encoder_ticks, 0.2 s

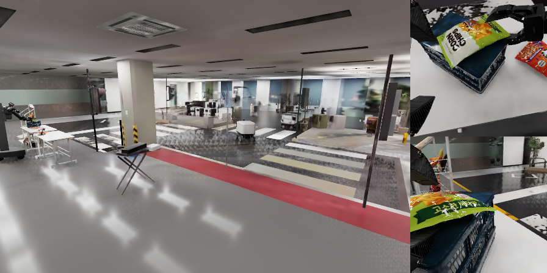R joints -40 -5 62 -74 -125 2 -20, 519 246 217, 49 79 -38, -21 -31 -93, 65. L joints -138 136 -121 -142 -15 -1 -83, 314 398 355, 48 -12 -87, -84 21 -50, 79. Camera -1186 -7449 1100, 77 60 -22, 62 -79 0
1589,1986,2757,1201,629,2075,1819,65,480,3594,674,427,1878,2033,1101,79

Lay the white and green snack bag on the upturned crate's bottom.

1577,1949,2784,1173,610,2064,1832,67,480,3594,674,427,1878,2033,1101,80
